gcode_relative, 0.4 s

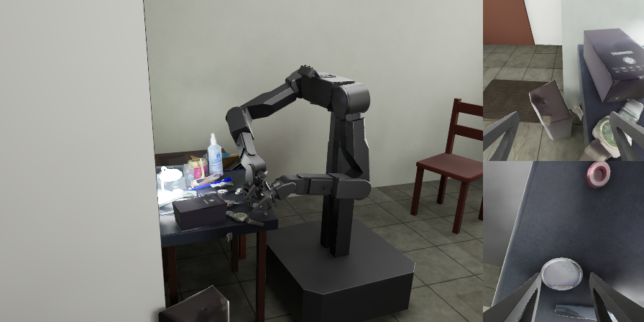R 347 55 12, 1 0 -100, 96 30 1, 53. L 438 230 97, 92 1 -39, 0 -100 -2, 99. Camera 986 1638 832, -32 -88 -34, -94 34 0

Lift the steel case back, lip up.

T1 G91 G1 X-0.4 Y-0.2 Z0.3 A0.0 B-0.2 C0.4 S39.8
T2 G91 G1 X0.0 Y0.0 Z0.0 A0.0 B0.0 C0.0 S98.5
